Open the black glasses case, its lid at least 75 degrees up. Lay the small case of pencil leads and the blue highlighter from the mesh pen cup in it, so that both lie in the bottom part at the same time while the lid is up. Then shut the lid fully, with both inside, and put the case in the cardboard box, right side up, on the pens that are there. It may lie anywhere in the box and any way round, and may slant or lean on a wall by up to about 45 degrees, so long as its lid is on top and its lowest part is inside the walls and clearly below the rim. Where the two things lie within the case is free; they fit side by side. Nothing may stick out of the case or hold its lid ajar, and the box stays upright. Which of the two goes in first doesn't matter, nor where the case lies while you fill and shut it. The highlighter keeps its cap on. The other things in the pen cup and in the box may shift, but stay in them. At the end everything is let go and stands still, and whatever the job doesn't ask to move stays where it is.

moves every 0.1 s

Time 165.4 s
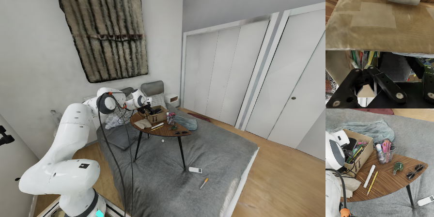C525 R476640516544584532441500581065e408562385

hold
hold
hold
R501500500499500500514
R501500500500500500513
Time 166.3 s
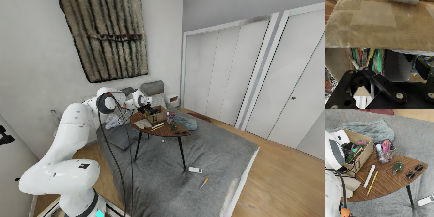C525 R476640516544584532441500581078e408561385

hold
hold
hold
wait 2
R499496500
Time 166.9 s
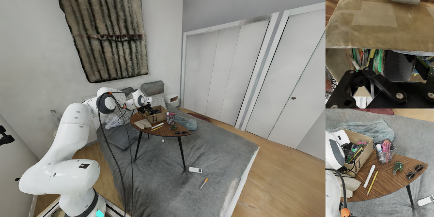C525 R476640516544584532441500581078e408561385

R499490500
R497473499
R495457496
R491440491500500500506
R487430486499500499506
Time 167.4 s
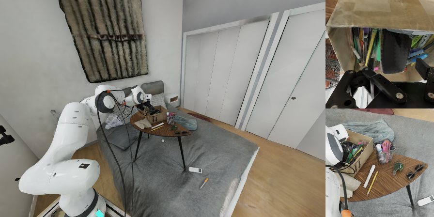C525 R475629516543584532442498582081e408558383

R484425482499499499509
R483425480
R489448483498498498500
R495472487498498497500
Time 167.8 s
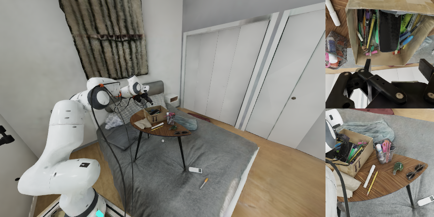C525 R470608512542584533442497582088e406549376

R500492491497499497500
R503504494497499497500
R503506496498499497500
R503504497498499496500
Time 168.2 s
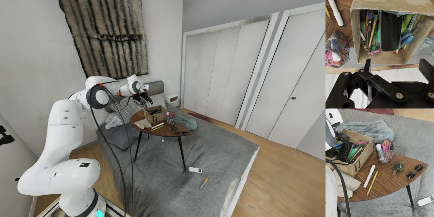C525 R470607511542585532442498582088e406548375

R502502498499499497500
hold
hold
R501498502
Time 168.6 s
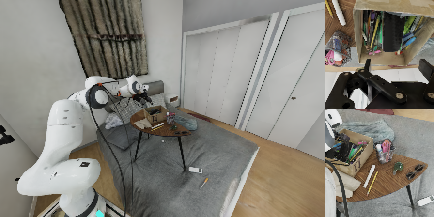C525 R470608510544585531442501581088e405548375

R501498502
R501499502
R500499502
hold
hold
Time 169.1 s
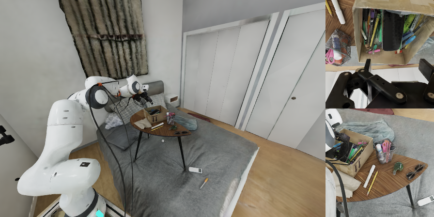C525 R470607510544584531442500581088e405548375

hold
hold
hold
hold
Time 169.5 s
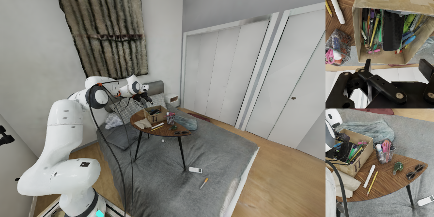C525 R470607511544584531442500581088e405548375

hold
hold
hold
hold
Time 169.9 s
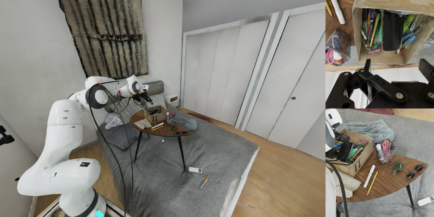C525 R470607511544584531442500581088e405548375

hold
hold
hold
hold
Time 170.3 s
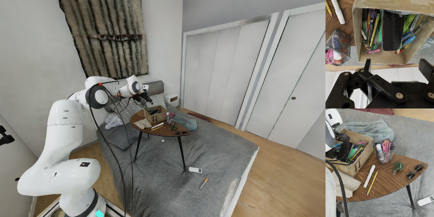C525 R470607511544584531442500581088e405548375

done
